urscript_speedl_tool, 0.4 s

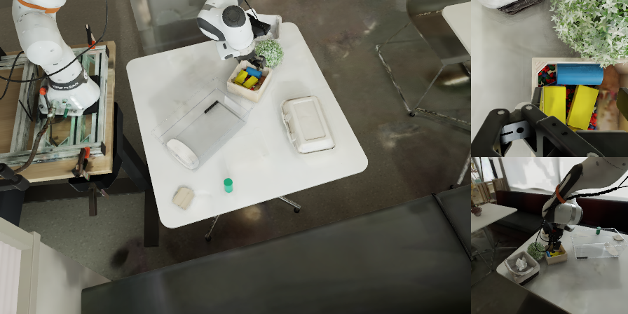R 34 1111 960, 15 95 28, 89 0 -46, 78. Camera 1200, -2 89 45, 100 2 0

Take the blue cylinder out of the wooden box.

speedl(in_tool([0.001, 0.001, 0.002, 0.00, 0.00, 0.01]), a=5)
rq_move(27)
